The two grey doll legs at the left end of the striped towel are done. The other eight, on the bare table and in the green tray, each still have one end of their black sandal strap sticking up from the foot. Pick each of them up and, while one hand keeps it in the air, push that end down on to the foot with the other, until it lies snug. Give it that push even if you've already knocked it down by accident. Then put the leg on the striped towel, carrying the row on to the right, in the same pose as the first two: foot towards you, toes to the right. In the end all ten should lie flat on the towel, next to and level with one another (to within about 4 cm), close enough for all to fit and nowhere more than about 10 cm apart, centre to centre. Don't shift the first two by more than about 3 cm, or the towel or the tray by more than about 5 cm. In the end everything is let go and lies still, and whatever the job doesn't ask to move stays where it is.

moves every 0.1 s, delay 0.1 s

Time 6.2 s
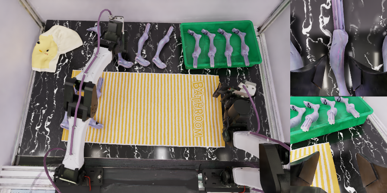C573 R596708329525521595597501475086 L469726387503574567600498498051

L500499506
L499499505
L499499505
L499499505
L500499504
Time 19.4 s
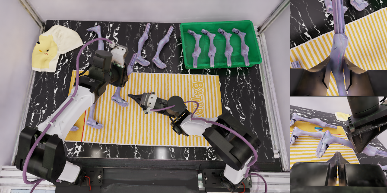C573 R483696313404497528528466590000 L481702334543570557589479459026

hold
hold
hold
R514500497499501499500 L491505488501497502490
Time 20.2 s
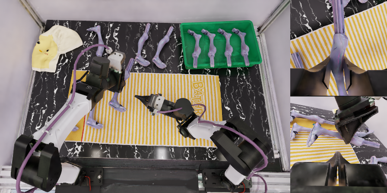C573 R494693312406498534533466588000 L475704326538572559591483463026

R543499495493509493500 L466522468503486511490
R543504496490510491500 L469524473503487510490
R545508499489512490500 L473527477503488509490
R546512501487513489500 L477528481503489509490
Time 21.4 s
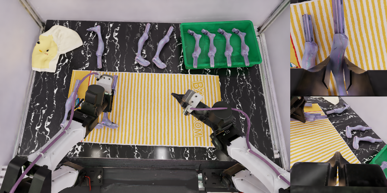C573 R527686311421516559554473580000 L462717314519571568597496477026

R513512496493503495500 L495522495498497503490
R512513496493503496500 L495520495498497503490
R511514497493503496500 L495519495498497503490
R511513498493503496500 L495520494499497503490
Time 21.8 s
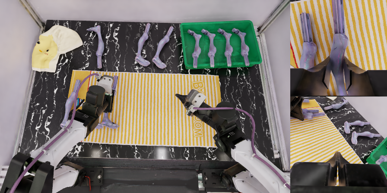C573 R531685310424519562556473578000 L462719314519571568597496477026

R510512498493502496500 L494520493498497503490
R507511498494501497500 L494519492498497503490
R504511498495501497500 L494517493498497503490
R500509499496500498500 L495515494498497503490
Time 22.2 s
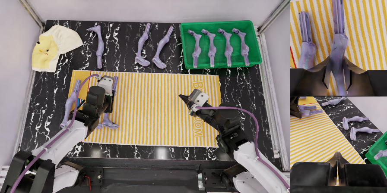C573 R534686310426522563558474577000 L462721314519571568597496478026

R499508499496500498500 L494516493498497503490
R499508499496499499500 L494516493498497503490
R499507499497499499500 L494516493498498503490
R498506499497499499500 L495514493498498503490
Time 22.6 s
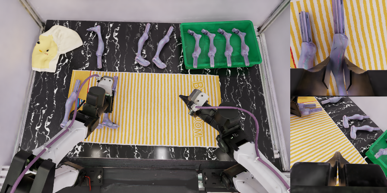C573 R534687310426523563558475577000 L462723313518572568598496479026

R498504500 L497508496
R498504500 L498505497
R498501501 L498504497
R498498501 L499504497
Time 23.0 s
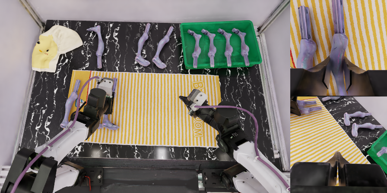C573 R534689310426526562558476578000 L461724313516571568598498480026

R499495501 L499503497
R499495502 L499502497
R499495502 L499502497
R499496501 L500502497
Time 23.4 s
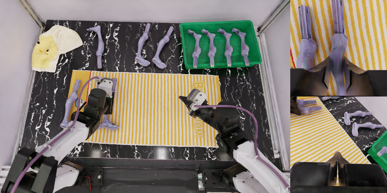C573 R534689310426526562558476578000 L461724313515571568598498480026

R499498500 L500502497
L500502498
L500501498
L500501498
L500501498
hold
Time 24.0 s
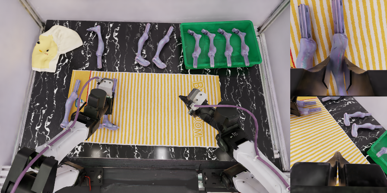C573 R534688310426526563558476578000 L461724313515572568598498480026

hold
hold
hold
hold
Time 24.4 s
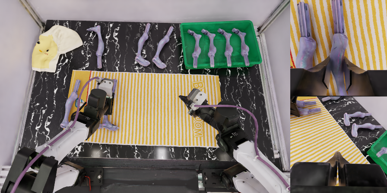C573 R534688310426526563558476578000 L461725312515573567598498480026

hold
L501499501
L501498502
L501498502501500500520
L501498502501500500520
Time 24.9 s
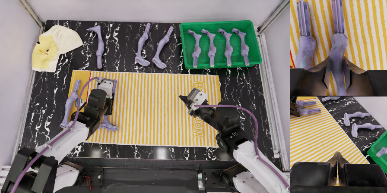C573 R534688310426526563558476578000 L461725312515573567598498480027

L501498502501500500519
L500498502
L500498502
L500498502
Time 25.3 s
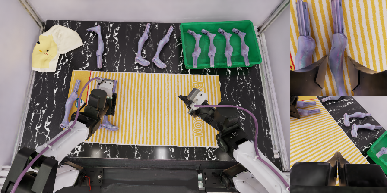C573 R534688310426525563558476578000 L461725312515573567598498480045

L500498502
L500479500
L501459498
L507448511502501499500
L513443528505501498500
L516461538503501499500
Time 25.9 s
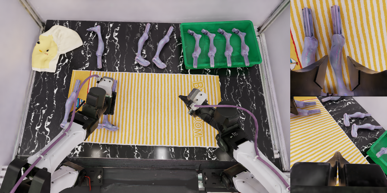C573 R534688310426525563558476578000 L463712315517570569598497479045

L516482537500501500500
L517493537498502500500
L514494529
L515488533502502499500
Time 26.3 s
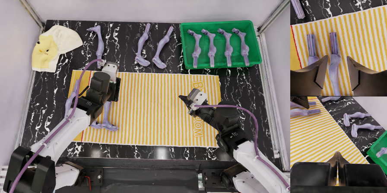C573 R534688310426525563558476578000 L468710326517571568598498479045

L517484537504502498500
L520484544504502498500
L517486536503502499500
L517486536503503499507
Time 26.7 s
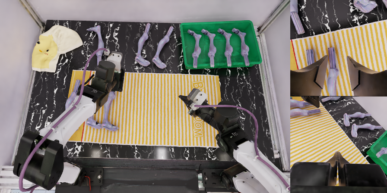C573 R534688310426525563558476578000 L472707337517569570598497478045

L518486536503503499507
L520485543503503499505
L517488535502503499500
L517488534502503499500
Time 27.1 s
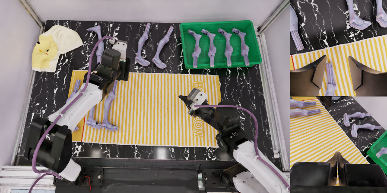C573 R534688310426525563558476578000 L477705349518567572597497478052

L518488534502504499500
L521487541502504499500
L518489534502504499500
L518489532502504499505
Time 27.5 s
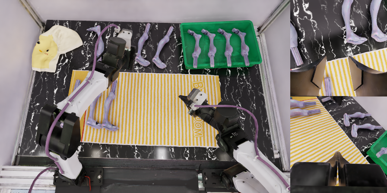C573 R534688310426525563558476578000 L482702360520565574597497477052

L518489532501504499505
L521486540502504499500
L518488532502504499500
L516493527501504500500
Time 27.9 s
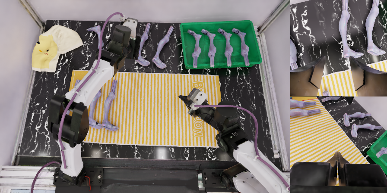C573 R534688310426525563558476578000 L487699372521562575597496476057

L514496522500504500500
L515495525501504500500
L513496522501504500500
L509497513500504500500
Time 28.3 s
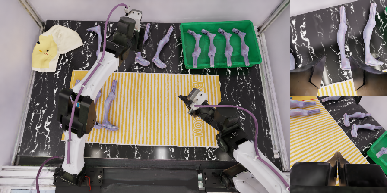C573 R534688310426525563558476578000 L491699379522562576597496475057

L508500509500503500500
L507502507500503500500
L507502509
L507502509501503499500
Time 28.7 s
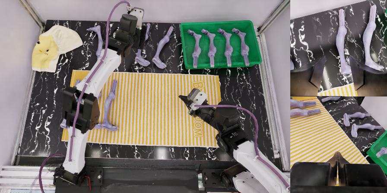C573 R534688310426525563558476578000 L492701382522562575597497474057

L507501509501503499500
L507500508501503499500
L507499510502503499500
L506497508501503499500
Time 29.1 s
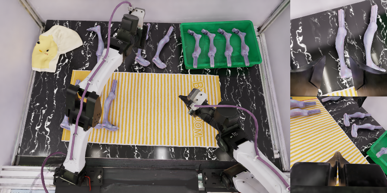C573 R534688310426525563558476578000 L493703384523562575596496474057

L505496505
L504494503
L503494502
L503493502
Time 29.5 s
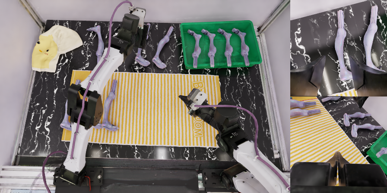C573 R534688310426525563558476578000 L493704384523563574596496473057

L503493502
L502494503
L501496502
hold
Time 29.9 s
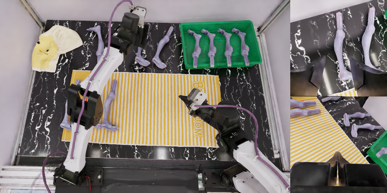C573 R534688310426525563558476578000 L494702385525561575596496471057

L499503500
L499503500
L499502500
hold
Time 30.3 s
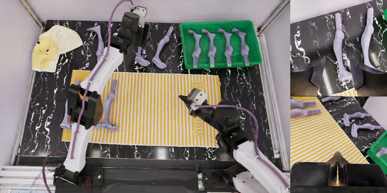C573 R534688310426525563558476578000 L495702385526562574596496471057

hold
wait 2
L502513506501500500494
L504527512501500501494
L505533515
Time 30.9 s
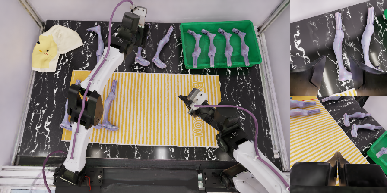C573 R534688310426525563558476578000 L495705385525562574596496471052

L506539519
L506535520503501500500
L506523522505501499500
L506517520506500499500
